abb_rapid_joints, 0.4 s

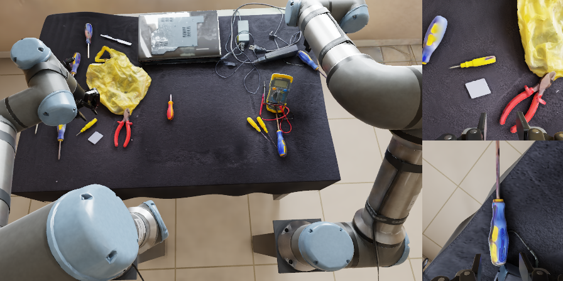R joints -90 -127 -75 -68 90 141, 719 -434 92, 0 0 -100, -63 78 0, 45. L joints -63 -84 -122 -64 90 -6, 427 369 153, 0 0 -100, 53 -85 0, 36. Camera 23 -15 953, 35 -1 -94, -4 -100 0
T_ROB_R: MoveAbsJ [-89.6,-127.0,-75.3,-67.7,90.0,140.9], vmax, fine, tool0;
T_ROB_R: g_MoveTo 45.1;
T_ROB_L: MoveAbsJ [-63.2,-84.3,-121.8,-63.8,90.1,-6.0], vmax, fine, tool0;
T_ROB_L: g_MoveTo 36.0;

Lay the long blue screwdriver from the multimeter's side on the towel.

T_ROB_R: MoveAbsJ [-89.6,-129.1,-77.6,-63.4,90.1,140.7], vmax, fine, tool0;
T_ROB_R: g_MoveTo 45.3;
T_ROB_L: g_MoveTo 35.9;
